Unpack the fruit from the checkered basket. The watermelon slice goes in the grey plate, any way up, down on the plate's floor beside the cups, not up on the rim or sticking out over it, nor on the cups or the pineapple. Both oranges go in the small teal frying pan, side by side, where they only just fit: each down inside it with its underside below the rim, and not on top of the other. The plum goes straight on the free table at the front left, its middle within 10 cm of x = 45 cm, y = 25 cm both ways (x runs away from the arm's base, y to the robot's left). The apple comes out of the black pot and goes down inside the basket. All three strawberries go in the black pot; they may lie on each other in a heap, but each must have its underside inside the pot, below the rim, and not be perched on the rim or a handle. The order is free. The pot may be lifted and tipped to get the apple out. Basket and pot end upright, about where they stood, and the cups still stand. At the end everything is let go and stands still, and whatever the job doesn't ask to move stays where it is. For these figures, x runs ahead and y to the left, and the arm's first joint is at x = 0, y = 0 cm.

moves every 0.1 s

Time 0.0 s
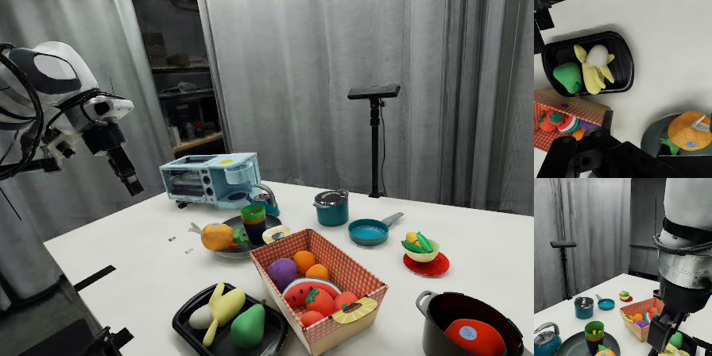C518 R418546391528595485445529579088e365439294

R514505499501497503500
R528511497502494506500
R537514496502492509500
R543518495503491510500
R545520496503490511500
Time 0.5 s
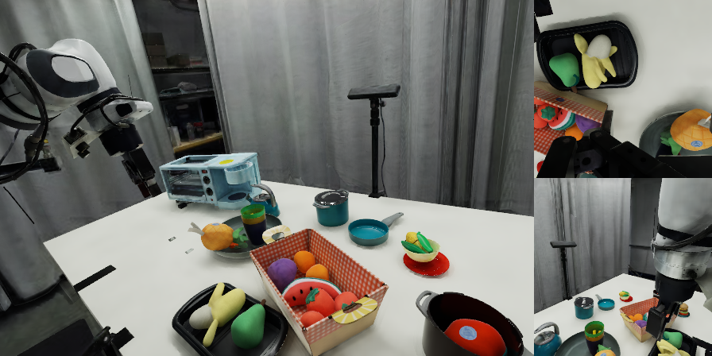C518 R429549390523597488438524575088e369438295

R541520497503490511500
R540520497503489512494
R541519498504489512494
R540518499504490511500
R542517501504490511500
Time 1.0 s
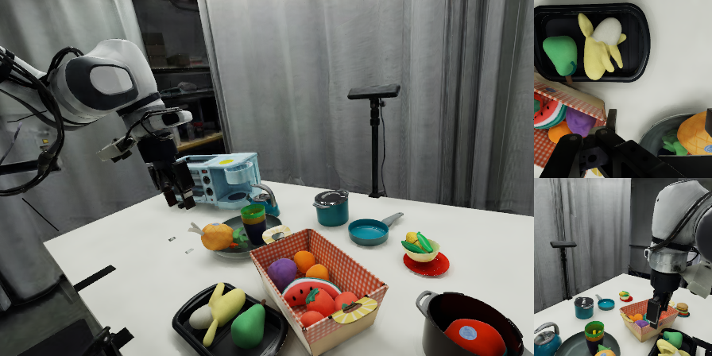C518 R444556386511599494427512567081e379437300

R543517502504489511500
R542516504504490511500
R544517504504490511500
R546518504504490511500
R544518504504490510500
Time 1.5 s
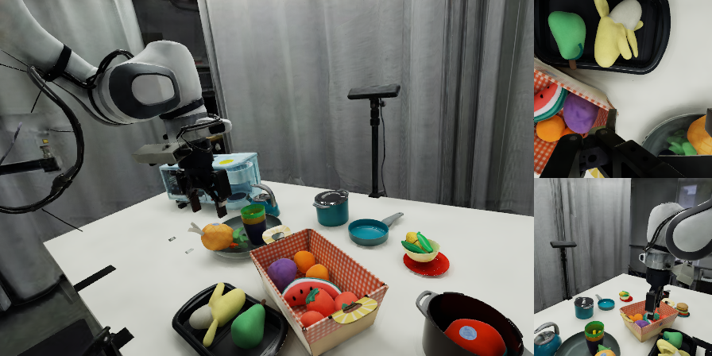C518 R459562385498600499418499558081e391438307

R545519503503490511495
R546519503503489511495
R543518502503489511500
R544519502503489512500
R544519501503489513500
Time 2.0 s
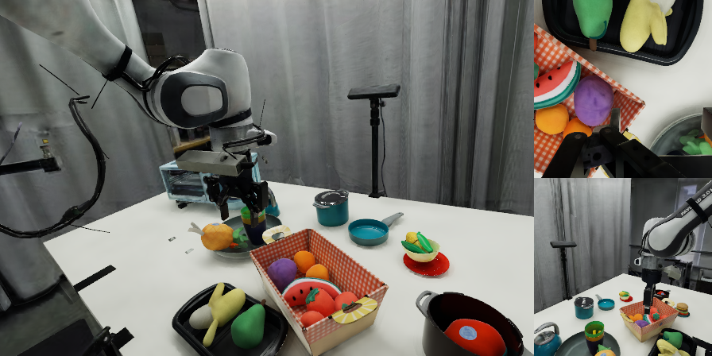C518 R473569383488599501413489548076e404442314

R543518501503490512500
R544519502503490512500
R543520502503490512500
R540519503503490512500
R531514504503493509500
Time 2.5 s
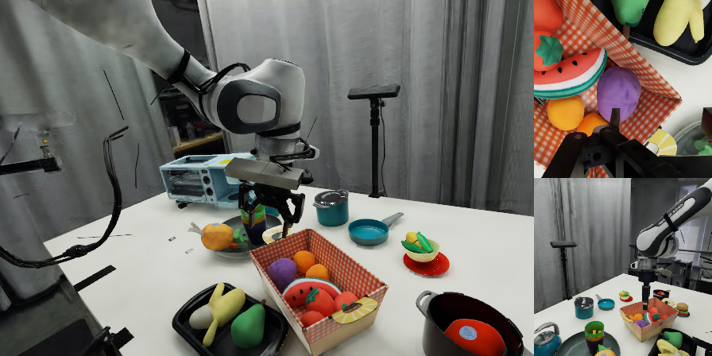C518 R488576381475597502410476536076e419450321

R526514504503494508500
R521512504502494507500
R518510503502495507500
R516509503502495506500
R514508502502496506500
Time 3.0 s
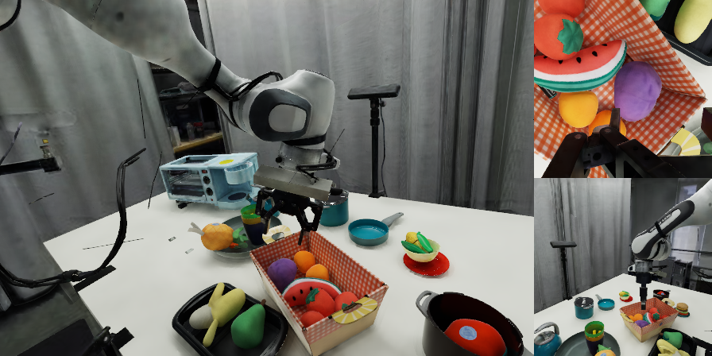C518 R495581381469595501409470530076e429457324

R512507502502497505500
R511505502502497505500
R510504502502497505500
R509504502502497505500
R508503502502498504500
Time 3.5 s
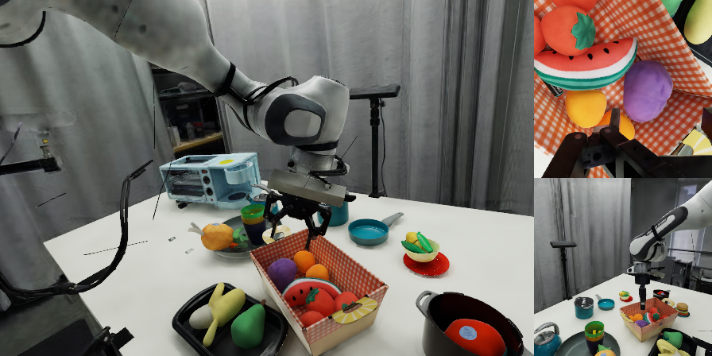C518 R499584381465594500410466526076e434462325

R506502502502499503500
R503500502502499503500
R502498502502500502500
R501497502
R501497502
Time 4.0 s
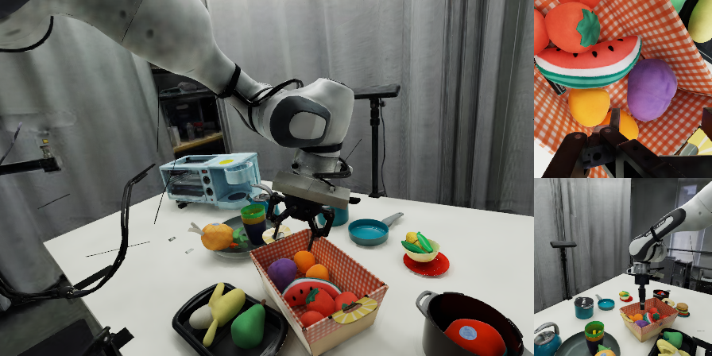C518 R500585381464593501410465525076e435463325

R500498501
hold
hold
hold
hold
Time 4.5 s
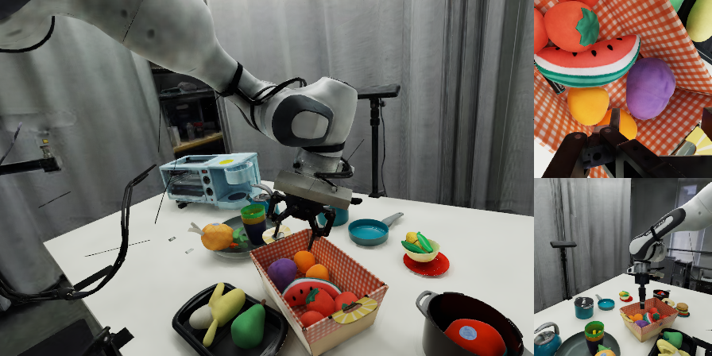C518 R500584381463593502410463525076e435463325

hold
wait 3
R495513501499501501500
R489527502498502502500
R488530502498502502500
R487536502
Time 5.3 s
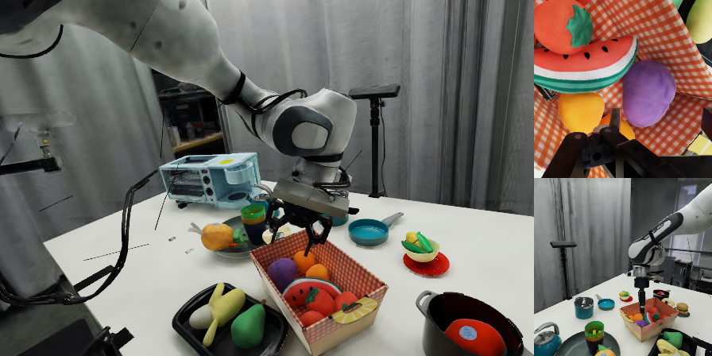C518 R498589382460592501411461525076e437465326

R488536502
R488533501499503498500
R489527501499502498500
R490522500499502497500
R492517500499502497500
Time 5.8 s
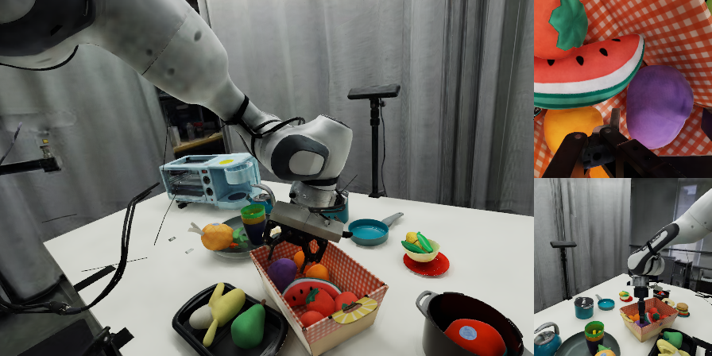C518 R494600382459591501412460525076e440469328

R493514500499502497500
R493513500499502497500
R495510500499502497500
R495510500499502497500
R495510500499502497500
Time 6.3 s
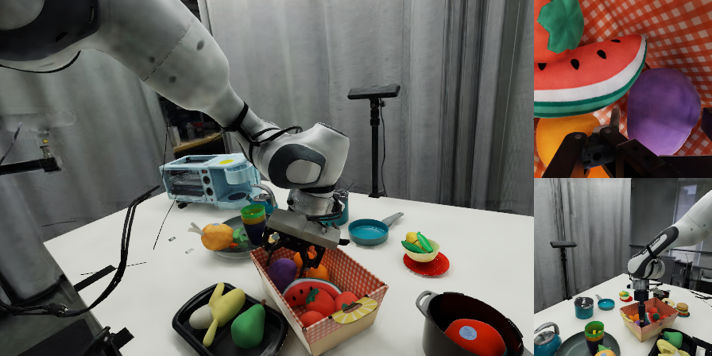C518 R492604382459591501412460525076e440470328

R495510500499502497500
R495509500499502497500
R496507500499502497500
R497505500499502497500
R497504500499502497500
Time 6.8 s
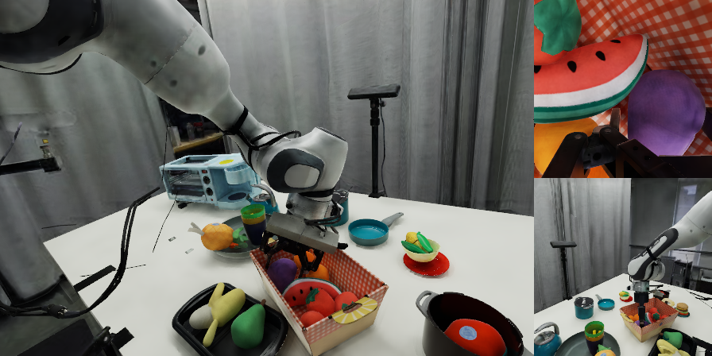C518 R491606382459591502412460526076e440471328

R497504500499502497500
R497503499
R497500498
R499498498
R500496497499500499460
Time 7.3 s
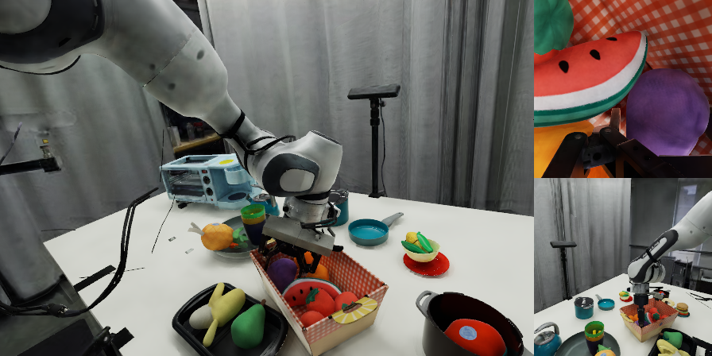C518 R490608383461592502412462527075e440470329

R501495497500500500460
R501496497500500500460
R501498498500500500460
R501500498500499500460
R500501499500499501460
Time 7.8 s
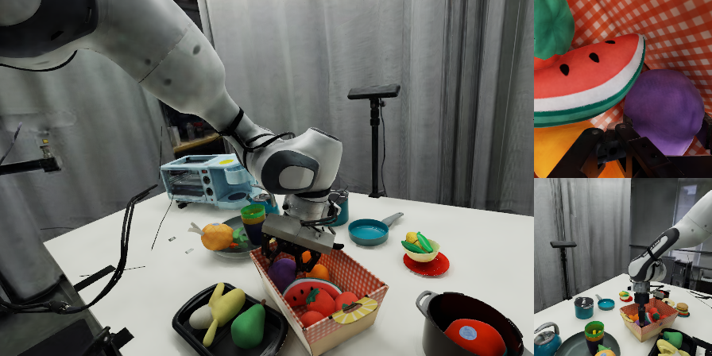C518 R491606382461592502412463528057e439469329

R499501500500499501460
hold
R500480501
R501459501
R502440502
R503427502
R503422501
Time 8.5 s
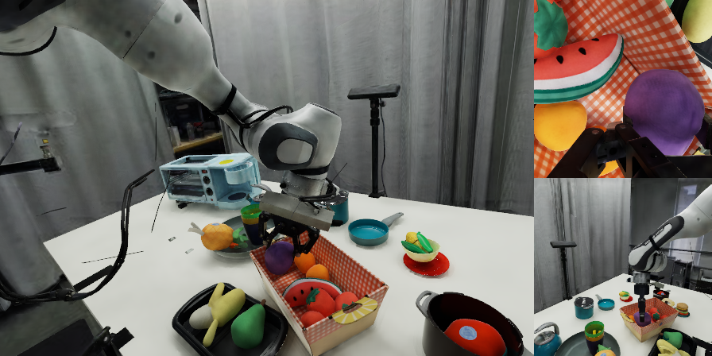C518 R491594383461592502411462526057e435464327

R503424500
R491434501499505500490
R480443504499509500490
R465463507499511501490
R454479509499512501490
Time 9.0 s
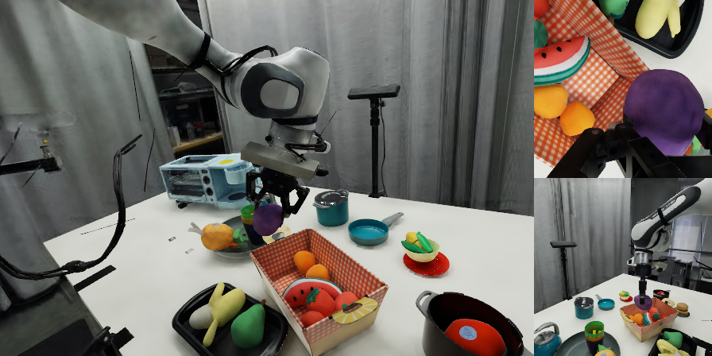C518 R489570385462592504413463531057e425454322

R451491508499511501490
R451499509499511500490
R452503509500512499490
R455504509500512499490
R455504509500512498490
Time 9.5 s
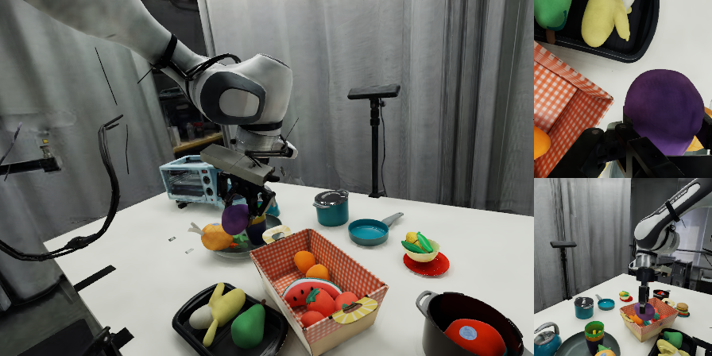C518 R469569390460591509419461543057e414447319

R455505509500512498490
R457505509500512498490
R456506509500512498490
R456507510500512498490
R458507510500512498490
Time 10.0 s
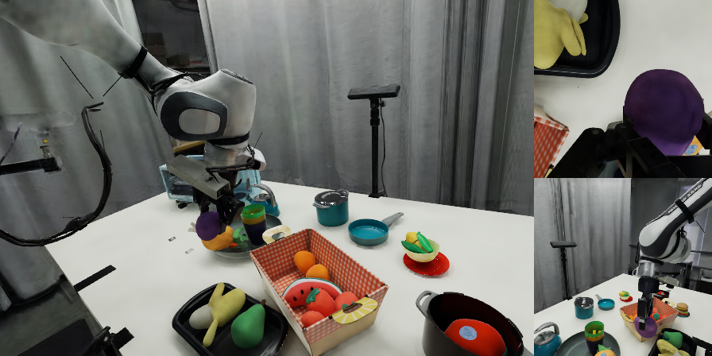C518 R452573394462591514425461554057e406443317

R458508510500512498490
R458509510500512498490
R460509510500511498490
R460511510499511498490
R459512511500512498490
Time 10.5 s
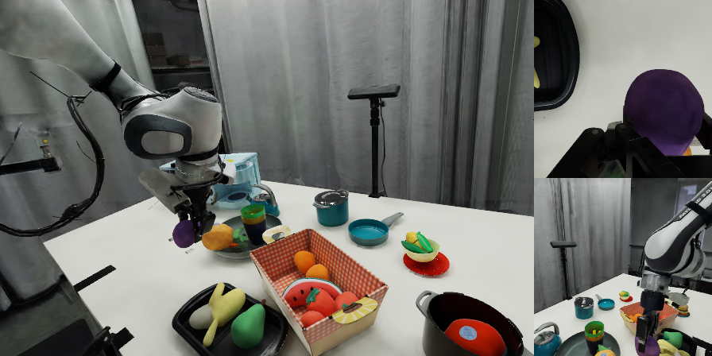C518 R436578398464591518433461563057e400442316

R461512511500511498490
R461515511500511498490
R462516511500512498490
R464516511500511498490
R467522511500511499490
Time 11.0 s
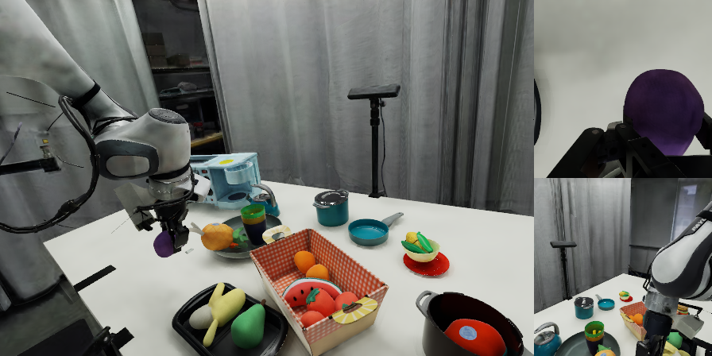C518 R421585401468592523442462572057e396441318

R470528511500512499490
R474531512500511499490
R483537510499508500490
R491537510499504500490
R497535510
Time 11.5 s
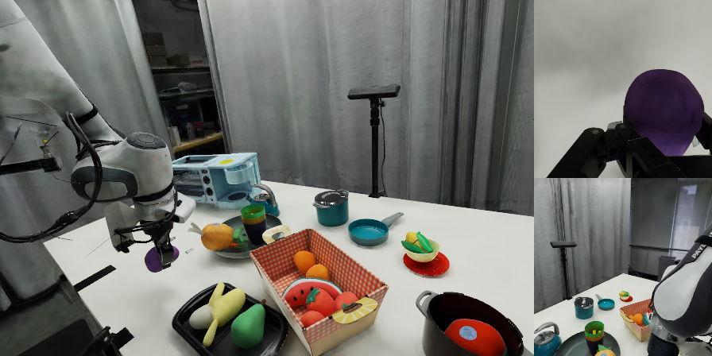C518 R413594401472593525449463578057e398443324

R500528512
R500523515
R500519517503499501490
R500516517503499501490
R500514517503499501490
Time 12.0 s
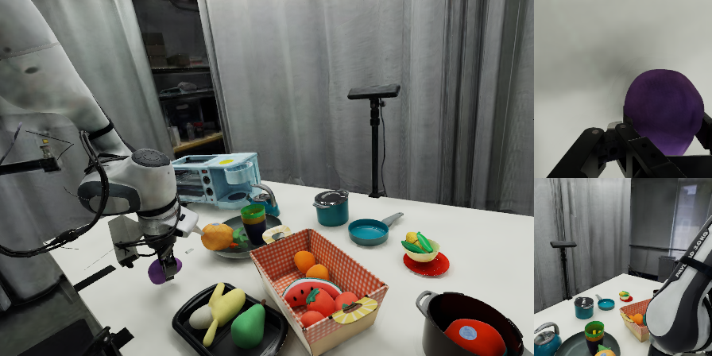C518 R413604400472593524450464579056e404448330

R500510516
R501509516
R501509515
R501508515
R500507515
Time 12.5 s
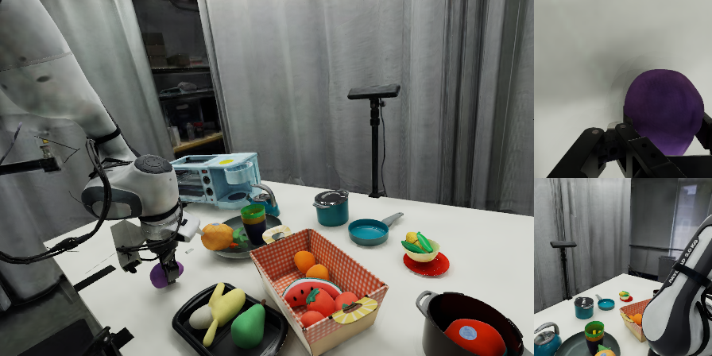C518 R413607400472593524449464579056e407450333

R500506515
R500504515
R500503515
R501502514
R501501514
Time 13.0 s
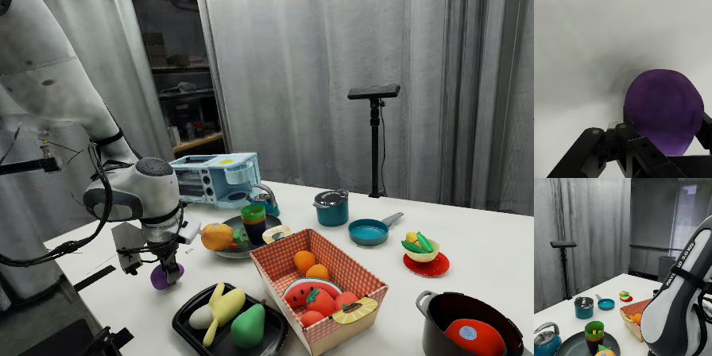C518 R413608400472593524449464578056e408451334

R501500514503500501518
R500500514503500501518
R501500512502500501519
R501501508501500501512
R500502504
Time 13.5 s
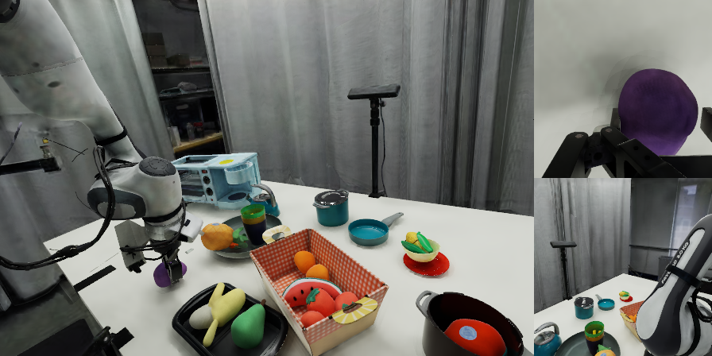C518 R414608404471592526450462578075e410452334

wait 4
R500498499
R500498499
R500498499
R500498499
R500498499
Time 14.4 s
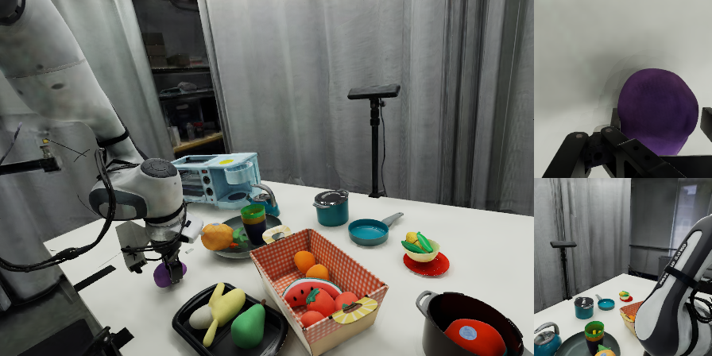C518 R413608404470592526450462578075e410452335

R500498499
R505485495
R509471491
R519456485500509499500
R526444478500517499500
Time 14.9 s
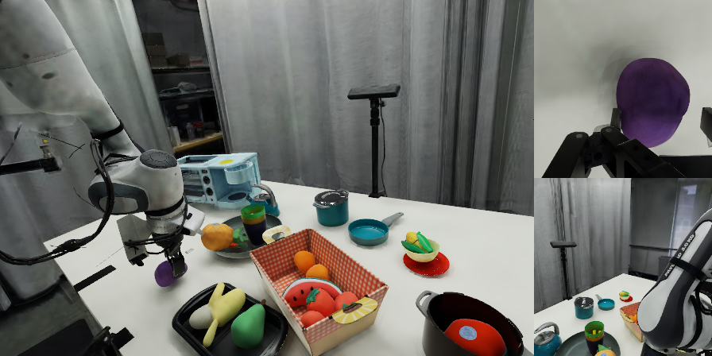C518 R418602404473592528452462579075e407449331

R536443473500522498500
R542445470500525498500
R543456471500524499495
R540466474500522500495
R536475478499519500500
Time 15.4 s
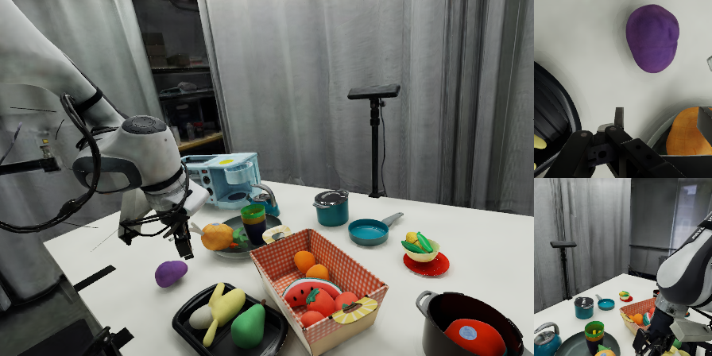C518 R435586397488593535474463589070e395441317

R535481481499518501500
R537484483500518501500
R537486484500518501500
R540488485500518500500
R543489487500519499500
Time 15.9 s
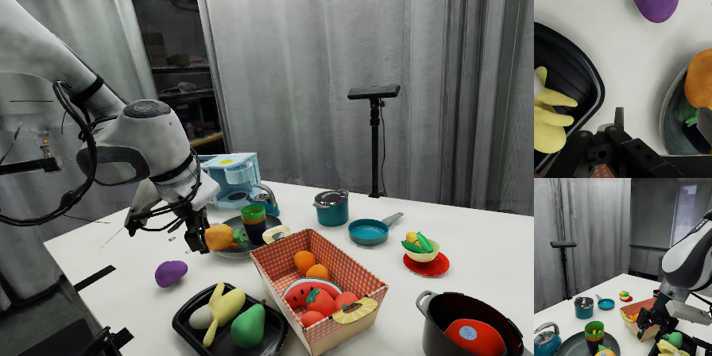C518 R450580391497593536494463593070e393440313

R543490490500518499500
R545492491501518499495
R547493492501519499495
R546496493501518499500
R548500494500519499500
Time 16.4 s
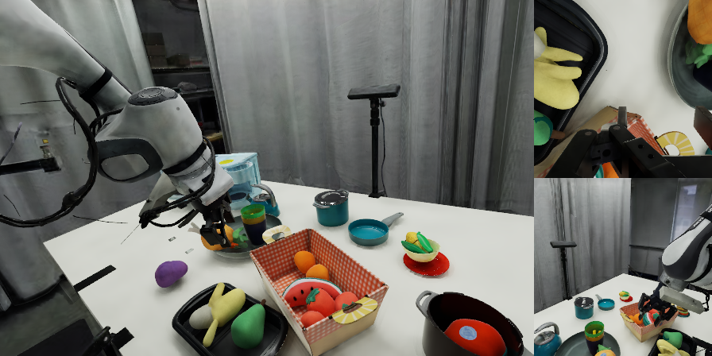C518 R465576388508593537511463592065e395439312

R549504495500519499500
R549507496500518500500
R550510497501518500500
R550513497501519500500
R548514498501518500500
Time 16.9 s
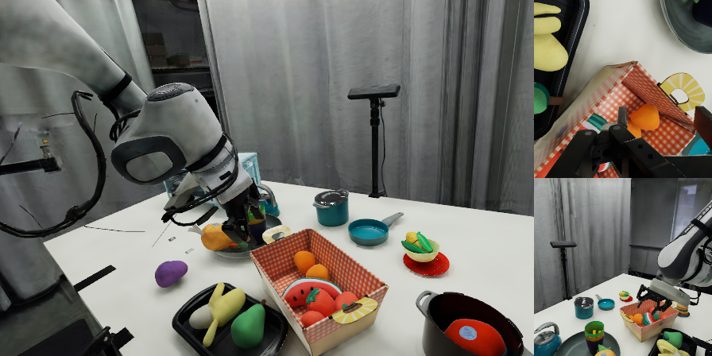C518 R483575385520592534532461587065e402442314

R536514499500513500500
R530516501500511501500
R524518503500510501500
R521518505501510500500
R519518505500509500500
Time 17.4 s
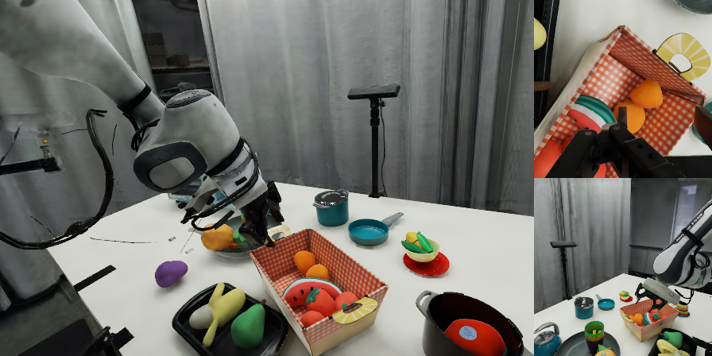C518 R493578384526591532542460581065e409444317

R516517504500507500500
R514515503500506500500
R513514502500506500500
R513513502500506501500
R513513502500505501500
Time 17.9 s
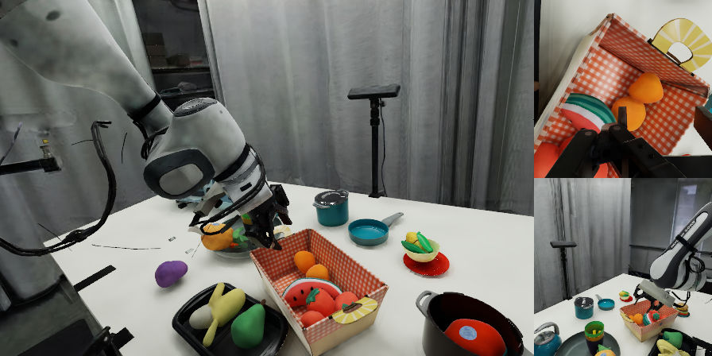C518 R497581385528591530547459578065e413447320

R511512502500505501500
R509511501499503500500
R506510501
R505509501
R504508500
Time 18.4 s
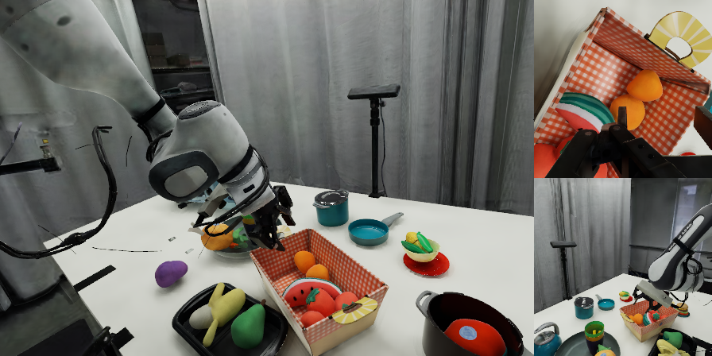C518 R498582385529591530548459577065e414448322

R504507500
R504506500
R502505500
R501503500
hold
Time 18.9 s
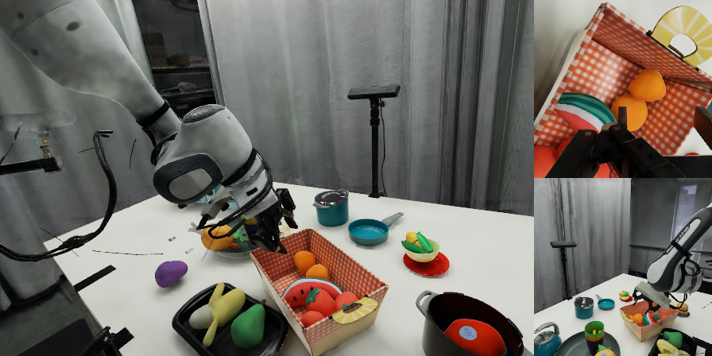C518 R499584385529591529550460577065e415449323

hold
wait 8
R503513504
R507526508500499501500
R509532510
R513539512
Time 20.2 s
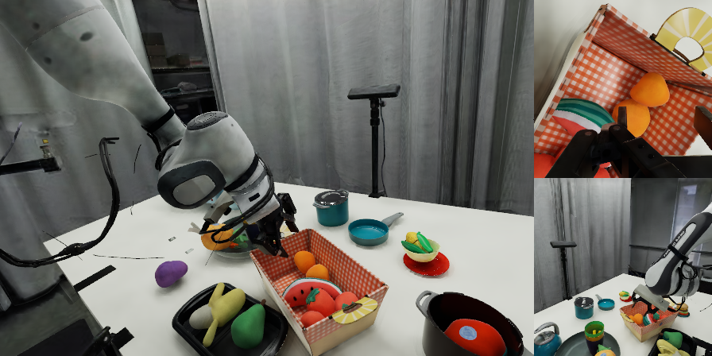C518 R500589386529592528550460577065e419451325

R515540513
R515538513
R514533512
R512528511
R511522510
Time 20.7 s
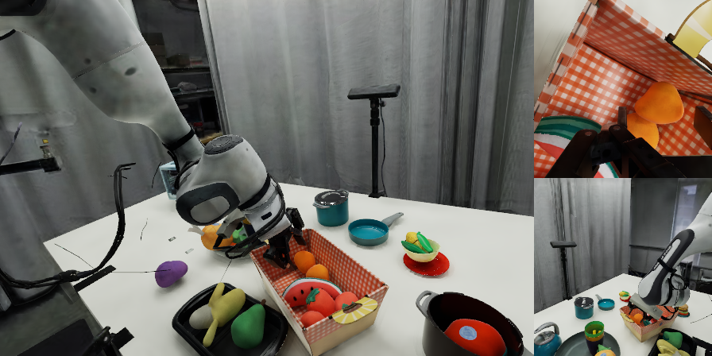C518 R503600389528592528551461577065e427459330

R509518508
R508515507
R506512505
R505512505
R505512505
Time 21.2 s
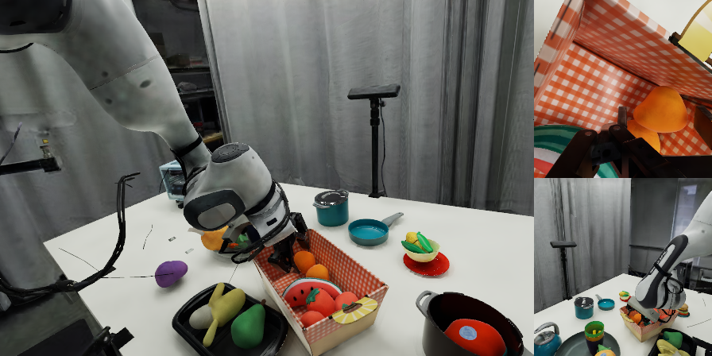C518 R505603391528592528551461577065e430462331

R505511504
R504510504
R504509503
R503508503
R503506502
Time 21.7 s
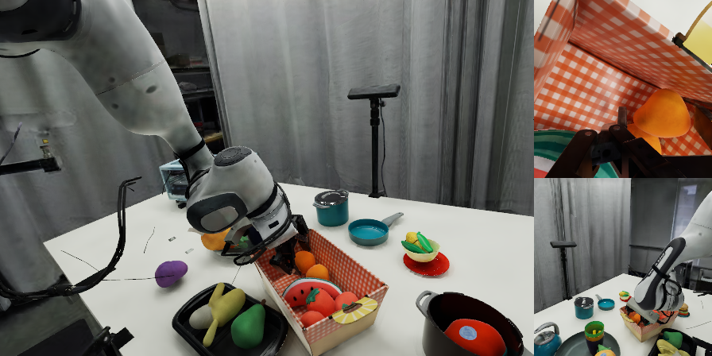C518 R506605391528592528551461577065e432464332

R503505502500497500500
R502505502500497500500
R502505502
R502505501
R501503500500499500460
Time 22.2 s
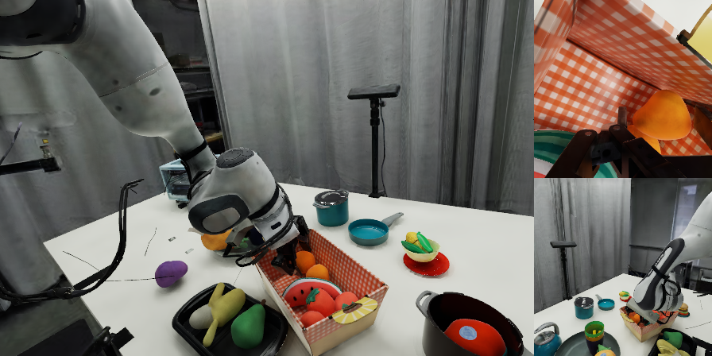C518 R506606392528592529549461578063e433465332

R501501500500499500460
R500500501500500500460
R499499501500500500460
R498500499500500500460
R498500499500500500460
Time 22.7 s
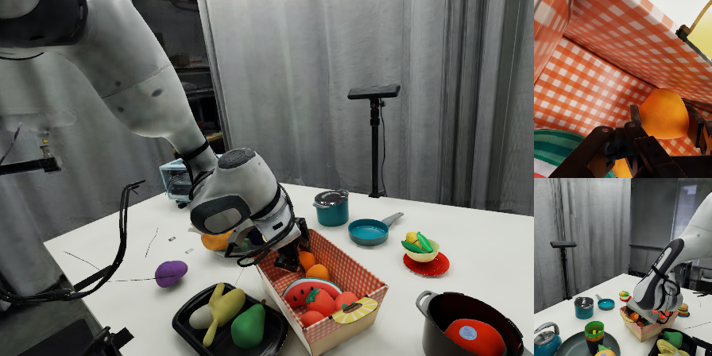C518 R507606392528592529549460578044e433465332

R498500499500500500460
R498500499
R498500499
R498500499
R498500499
R498500499
R498500499
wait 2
R498484495
R498467491
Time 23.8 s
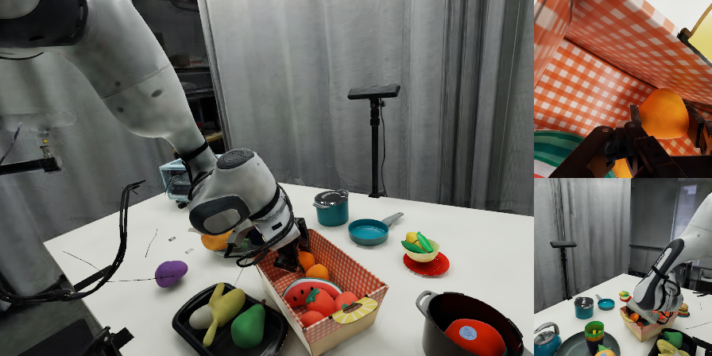C518 R506606392528591529548460578044e432464331

R499446487
R498430483499501501490
R503421488498501503490
R506419495498503503490
R515430511499504504490
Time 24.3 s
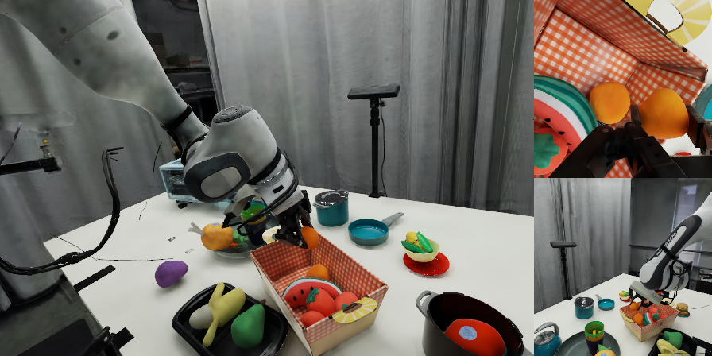C518 R510584389529592528548461579044e421454327

R525443523499505504490
R532463531499505504490
R539478535498505503490
R540489535498504503490
R542498538498504502490
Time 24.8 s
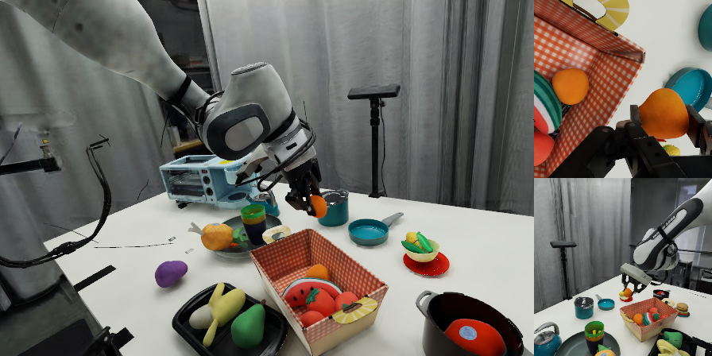C518 R520571398526593526551464578044e418453329

R543503540498504502490
R542504540497504502490
R543505541497504501490
R543505542497503501490
R542505542498503501490
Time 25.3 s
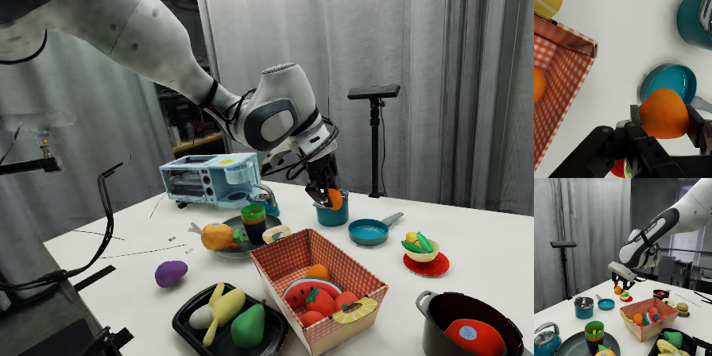C518 R532574409525594524553466577044e426463337

R542507542498503501490
R541508542498504501490
R540508540497504501490
R532505531498503500490
R529504528498502500490
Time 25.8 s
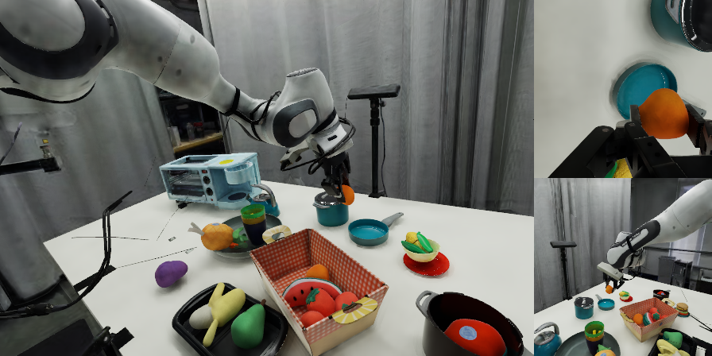C518 R543578421524595522555468577044e434477344

R525503524
R522501523498502500490
R519500521498503500490
R516499520
R514499518
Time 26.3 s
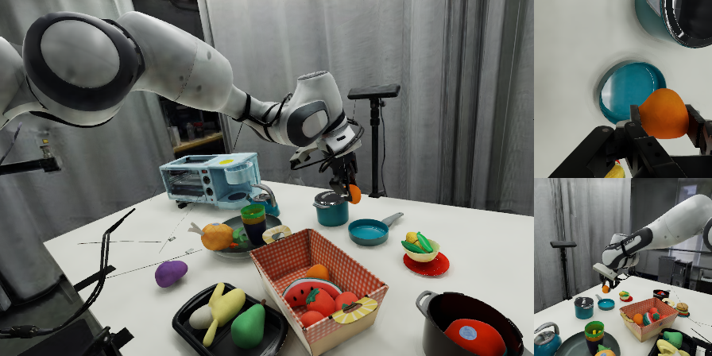C518 R548580425523595521557469577044e438486347

R512498516
R511498515
R511498514
R509497514
R507496512
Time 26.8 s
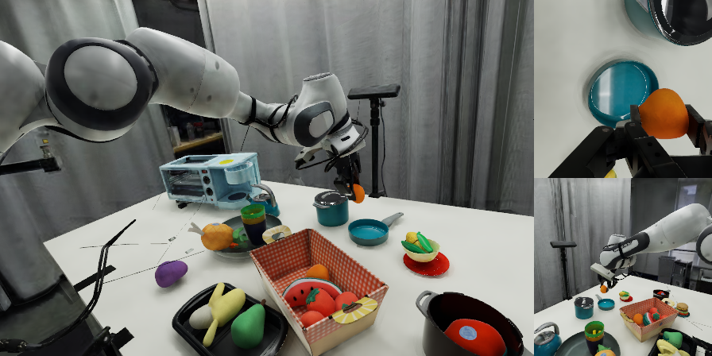C518 R552581428524595521557469576044e441493348

R504496510
R502495508
R500494507
R500494507
R499494506
